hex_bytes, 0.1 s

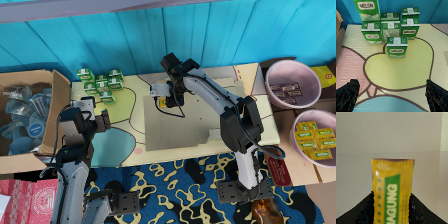R -6 805 342, -27 96 -6, -4 5 100, 36. L -283 723 266, -8 65 75, 100 0 10, 79. Camera 872, -1 94 35, 100 2 0

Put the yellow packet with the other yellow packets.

6BD7CA7617C480D8B9A1A800800800800800800294
